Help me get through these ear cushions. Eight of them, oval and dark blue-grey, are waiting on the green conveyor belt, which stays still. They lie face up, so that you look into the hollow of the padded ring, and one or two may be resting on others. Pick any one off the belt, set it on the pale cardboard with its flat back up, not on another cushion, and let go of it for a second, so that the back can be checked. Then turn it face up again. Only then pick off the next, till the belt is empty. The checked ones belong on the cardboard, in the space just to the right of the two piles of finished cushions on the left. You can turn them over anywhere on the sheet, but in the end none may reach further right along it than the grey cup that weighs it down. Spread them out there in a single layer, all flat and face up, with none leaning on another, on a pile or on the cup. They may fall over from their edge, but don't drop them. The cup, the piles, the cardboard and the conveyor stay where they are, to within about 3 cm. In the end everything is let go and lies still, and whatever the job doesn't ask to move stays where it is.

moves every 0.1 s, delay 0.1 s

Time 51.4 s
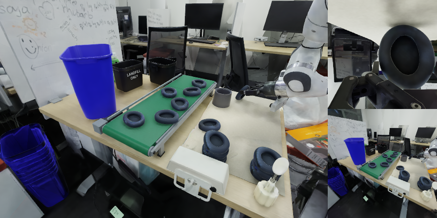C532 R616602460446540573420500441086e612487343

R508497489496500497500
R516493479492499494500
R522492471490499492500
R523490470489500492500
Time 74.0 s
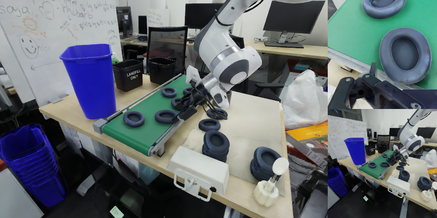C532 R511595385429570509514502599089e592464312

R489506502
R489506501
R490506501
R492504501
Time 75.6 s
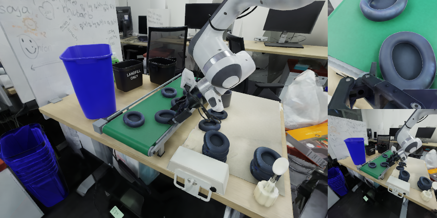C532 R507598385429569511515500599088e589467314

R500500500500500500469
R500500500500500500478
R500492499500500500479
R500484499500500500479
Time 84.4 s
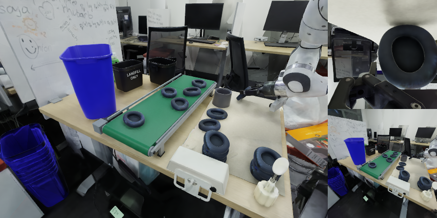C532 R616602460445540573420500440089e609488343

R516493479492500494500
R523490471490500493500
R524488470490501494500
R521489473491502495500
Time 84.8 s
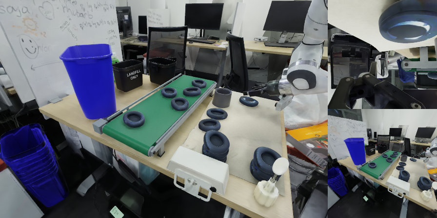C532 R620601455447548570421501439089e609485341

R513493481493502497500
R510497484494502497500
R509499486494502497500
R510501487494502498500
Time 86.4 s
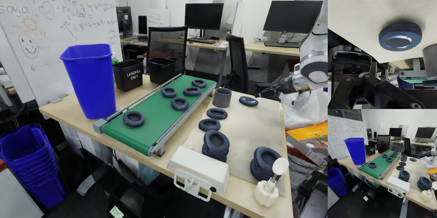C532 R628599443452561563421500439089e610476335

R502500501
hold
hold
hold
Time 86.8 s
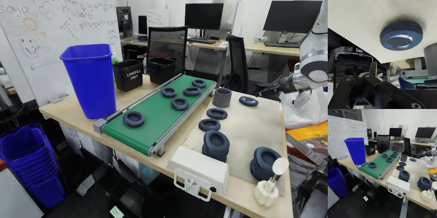C532 R629599443453562563420500440089e609476335

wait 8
R500514501
R500527502
R499525503
R497528508
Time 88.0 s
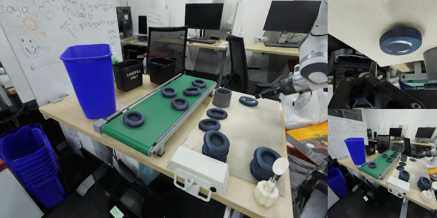C532 R629602442453563562420499440089e609477336

R496526513503499501500
R496524515504499501500
R497518515504499501500
R497514515505500502500
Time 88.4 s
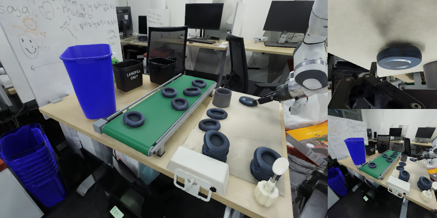C532 R628610442454565560420499440089e607482339

R496510516505500502500
R495508516505500502500
R495507515505500502500
R497505514504500502500
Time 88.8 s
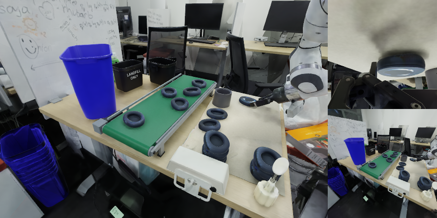C532 R627614444454565561420499440089e606486341

R497505514504500502500
R497505514504500502500
R496505515504500502500
R497504514504500502500
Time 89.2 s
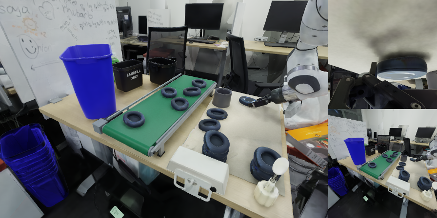C532 R626616445453565561420499440089e606488342

R499502512504501502500
R500501511504501502500
R500500510504501502500
R500499509504501502500
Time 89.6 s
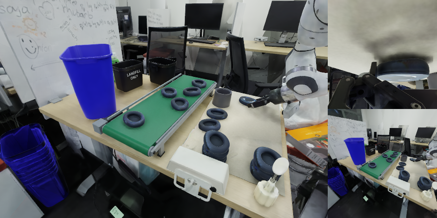C532 R625617446453564561421500439089e606489343

R500499509504501502500
R500500507503500501500
R501500505
R500500502
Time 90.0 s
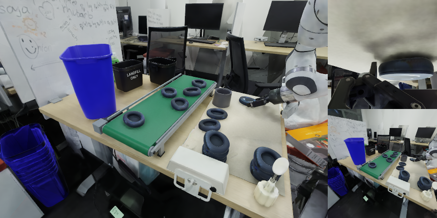C532 R625616448453563563420500440089e607490343

hold
R498499500
R498499499
hold
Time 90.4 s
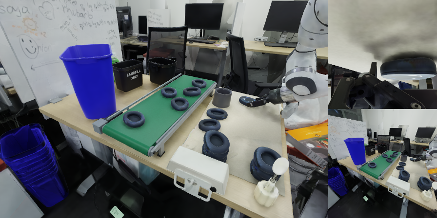C532 R625616449453562563420500440089e608490344

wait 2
R500500499500500500466
R500500499500500500466
R500499499500500500469
R500500499500500500479
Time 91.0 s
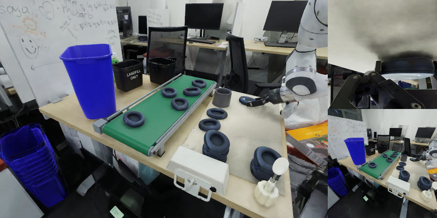C532 R625616449453561563420500440076e608490344

R501492498500500500481
R501484498500500500481
R497473494496502503481
R492462488493503507490
R486464479487505512490
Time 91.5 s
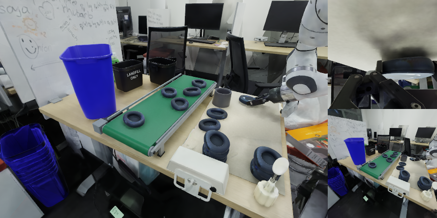C532 R625614450452561563420499440075e608488343

R481469471483507515490
R478477465480508517490
R476483462478509518490
R474485462477509518490
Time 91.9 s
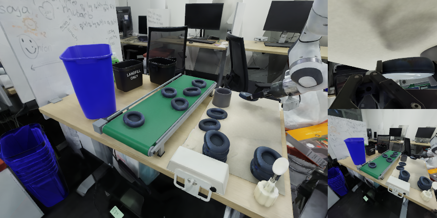C532 R620607445447563557418480447075e609481339

R474485462477509518490
R474484463477509518490
R474483463477509518490
R474483463476509517490
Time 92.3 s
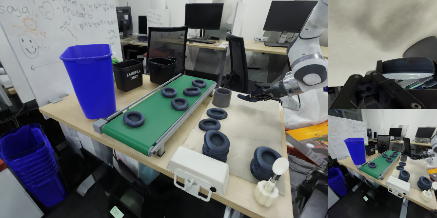C532 R614605437441564549419456461075e610476336

R475483463476509517490
R475483464476509516490
R475484463475509516490
R475484463475509515490
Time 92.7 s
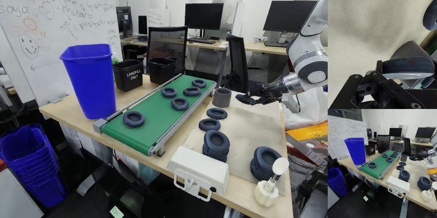C532 R607602429435564540425437479075e611472332

R475484463474509515490
R475484464474509514490
R476484464474509514490
R476484464473509513490
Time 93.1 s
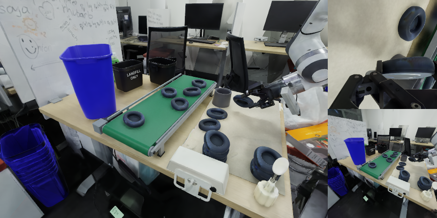C532 R600600421428562532435424502075e612469330

R476484463473509513490
R476484463472508512490
R476484463472508512490
R477486463472508511490
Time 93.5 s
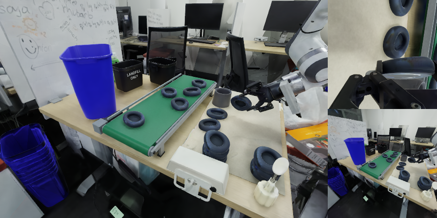C532 R593597413423559523447420526075e613466327

R477487464472508510490
R477489464471507510490
R477490464471507509490
R478491464470507509490
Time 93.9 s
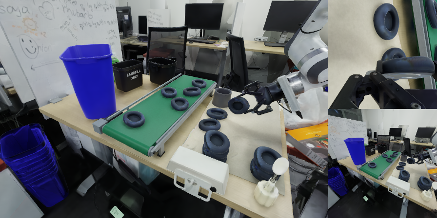C532 R587595405418555514458424550075e614465326

R478492464470506508490
R478492464470506508490
R478492464470506508490
R479492464470506507490
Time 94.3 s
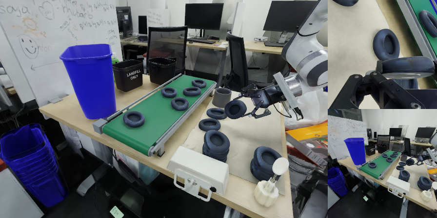C532 R580594396413549506469437571075e613464325

R479492464469505507490
R480492465469504506490
R480493466469504506490
R480496466469504505490
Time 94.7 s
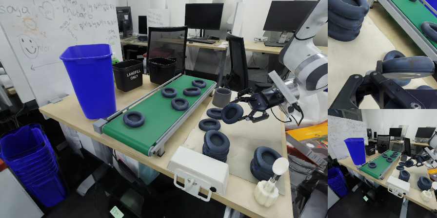C532 R573593388410543498477456587075e613465325

R481499466468503505490
R481504466468502504490
R484509468470502504490
R489509475475501502490
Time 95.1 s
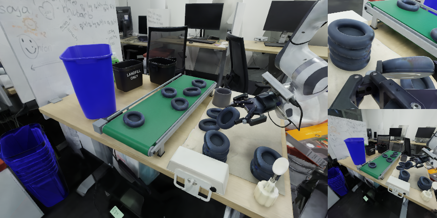C532 R566592380407536491482480596074e612466326

R494513482482501501490
R498514488487500501490
R499514493490500501490
R500513496491500500490
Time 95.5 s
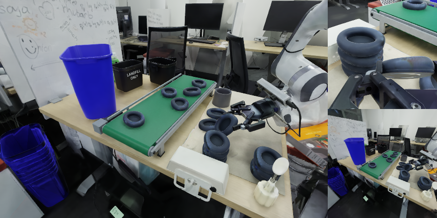C532 R563596374406533486483493598074e610468329

R499512499492501500490
R499510500493501500490
R499510501494501501490
R499510502495501501490
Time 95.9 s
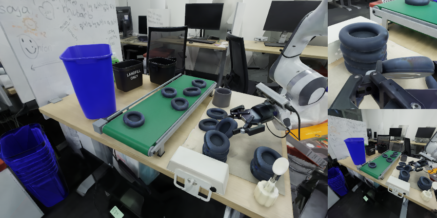C532 R563600373407532485483496598074e610471331

R499508502495501501490
R499506502496501500490
R499503502496500500490
R499501502497500500490
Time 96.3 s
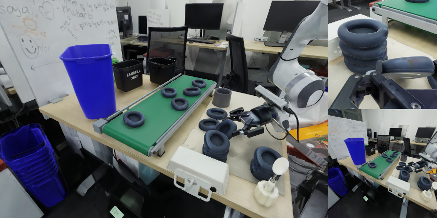C532 R563602373406532485483497599074e609473332

R499501501497500500490
R500501500496501500490
R500501500496501500490
R500501500497500500490
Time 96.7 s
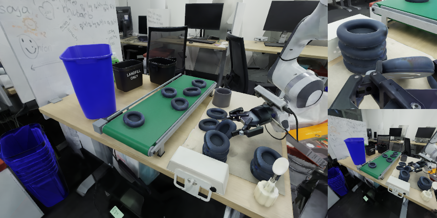C532 R563602374406532485483498599074e609473333

hold
hold
hold
R501499499500500500515
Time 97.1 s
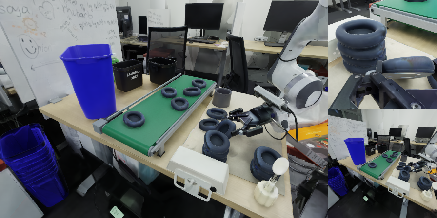C532 R563602374406531485484500599074e609474333

R501499499500500500515
R501499499500500500515
R501499498500500500507
R501499498
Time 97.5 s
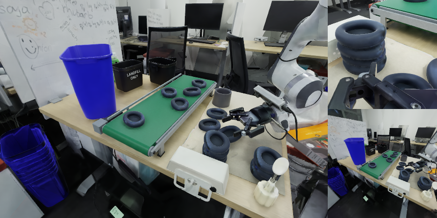C532 R563602374406531485484500599089e609474333

R500499498
R500499498
R500499498
R501499498
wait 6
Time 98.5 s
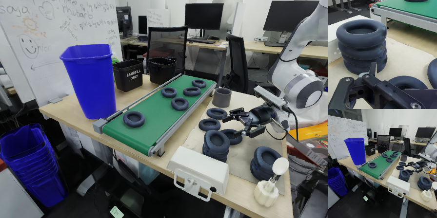C532 R563602374406531485484500599089e610473333

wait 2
R500490500
R500482500
R499473507498501497500
R499466515495503494500
R499472528491506488500
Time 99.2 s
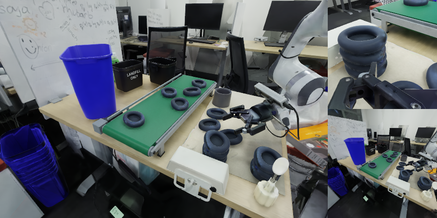C532 R563598374406531484484501599089e610471331

R499482538488509483500
R497492544487511480500
R495498548487512478500
R494501550488513478500
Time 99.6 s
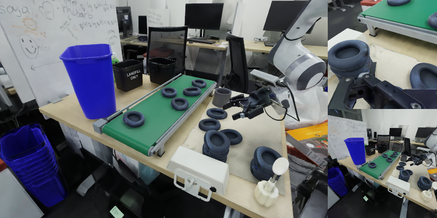C532 R563591385410541489494515599089e612465325

R494502552488515479500
R494501553490517480500
R495501553491518480500
R495501553493519481500
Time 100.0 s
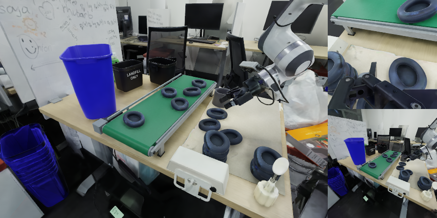C532 R562590399418557496513526596089e609463322

R494500553494520482500
R494500553496521483500
R494500554497523484500
R494501554499524485500
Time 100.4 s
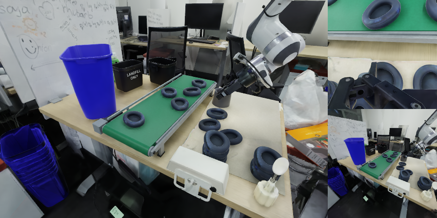C532 R562588413429570508537528589089e605463320

R494502555500524485500
R494505555502525486500
R493507556503525487500
R492509556505526489500
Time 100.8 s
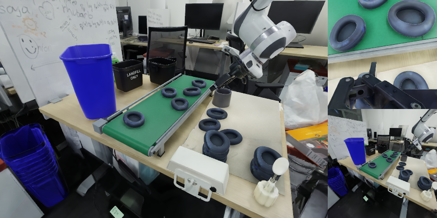C532 R561585427442578524561522576089e600464319

R492509557507526491500
R492509557510526492500
R491508555511525494500
R491509542509519496500
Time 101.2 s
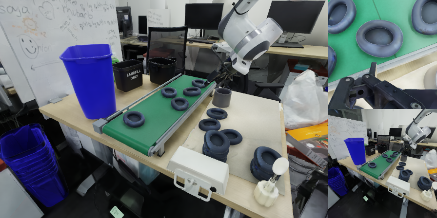C532 R561585441458580542580512559089e594469321

R490508538509516497500
R492507535509515498500
R492505533509514498500
R490505529509512499500
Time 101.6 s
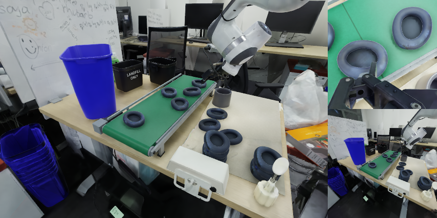C532 R561585451468578554589506545089e588475323

R489506521507509499500
R489507518506507499500
R490506516506506499500
R490505516506507499500
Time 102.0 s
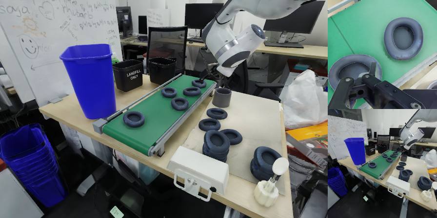C532 R561585456473575560592503538089e586479325

R490505515506506499500
R489505515506506499500
R489505514506506499500
R490506511505504498500
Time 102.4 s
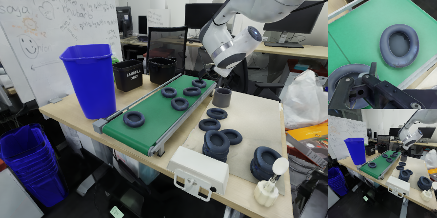C532 R561585459476572565595503532089e584482326

R490506507504502498500
R490506505503501498500
R490506504503500498500
R490505503503500498500
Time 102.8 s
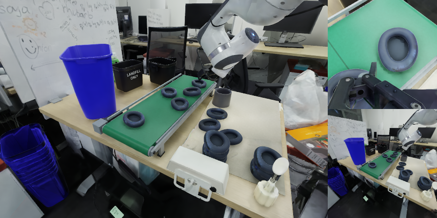C532 R561585461477571566595503530089e583484327

R491505503503500498500
R492505502502500498500
R494505502
R497503501
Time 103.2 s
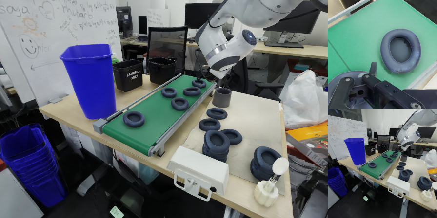C532 R559586461478570568595501530089e582486327

hold
R501498501
R502497500
R502497500
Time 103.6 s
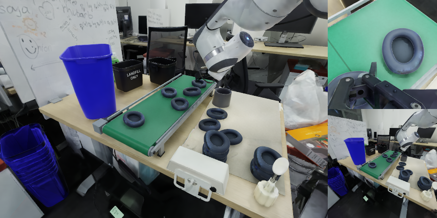C532 R558587462479570568595500530089e581487327

R502498500
R502498499
R502498499
R501498499
R500498499
R500499498
R499499498
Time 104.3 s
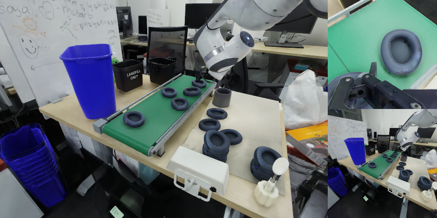C532 R558586462479570568596500530089e581487327

R500499498
R500500498
R500501498
R500501498
